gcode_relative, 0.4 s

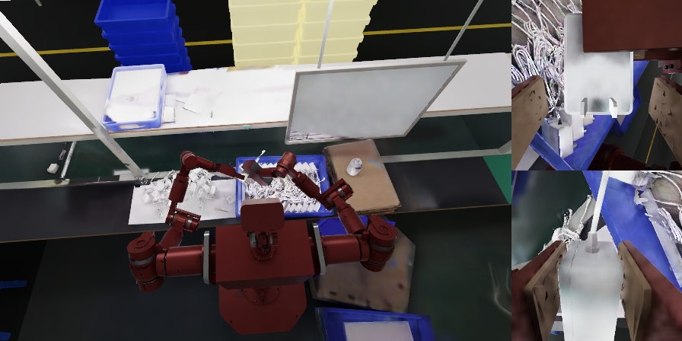R 460 45 203, 41 52 -75, -42 -62 -67, 25. L 439 81 208, -11 -79 -61, -44 -51 74, 58. Camera -169 23 1401, 47 -2 -88, -7 -100 -1

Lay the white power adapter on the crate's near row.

T1 G91 G1 X0.0 Y0.0 Z0.0 A0.0 B0.0 C0.0 S0.0
T2 G91 G1 X1.9 Y16.9 Z13.9 A0.0 B0.0 C0.0 S58.0
